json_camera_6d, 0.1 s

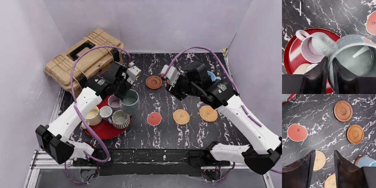R 142 -24 775, -55 -13 83, 46 -87 17, 34. L -82 -6 849, 33 -3 95, 77 59 -25, 7. Camera 947, -2 -52 -86
{"right": {"position": [0.142, -0.024, 0.775], "rotation": [-0.696, -0.475, -0.538, 0.464, -0.870, 0.168], "gripper": 0.034}, "left": {"position": [-0.082, -0.006, 0.849], "rotation": [0.548, -0.809, -0.212, 0.770, 0.587, -0.249], "gripper": 0.007}}

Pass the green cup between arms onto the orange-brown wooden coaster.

{"right": {"position": [0.052, -0.009, 0.764], "rotation": [-0.679, -0.181, -0.712, 0.050, -0.978, 0.201], "gripper": 0.034}, "left": {"position": [0.016, -0.045, 0.861], "rotation": [0.697, -0.564, -0.443, 0.437, 0.824, -0.362], "gripper": 0.000}}
